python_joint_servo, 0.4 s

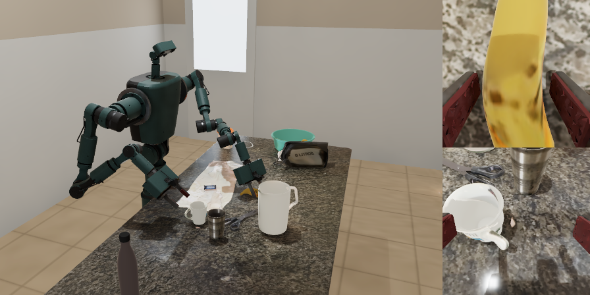R joints 83 -83 67 140 -18 -78 -158, 323 -416 118, 78 0 -62, -1 -100 -2, 86. L joints -129 -127 141 -44 12 69 -32, 547 -69 22, 45 -19 -87, -50 -86 -7, 48. Camera 948 -1679 847, -32 88 -34, 94 34 0
right.servo_j([1.441, -1.444, 1.164, 2.452, -0.321, -1.354, -2.759])
right.gripper.move(0.086)
left.servo_j([-2.259, -2.225, 2.460, -0.775, 0.208, 1.212, -0.557])
left.gripper.move(0.048)

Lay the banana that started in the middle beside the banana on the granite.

left.servo_j([-2.270, -2.220, 2.459, -0.851, 0.194, 1.287, -0.534])
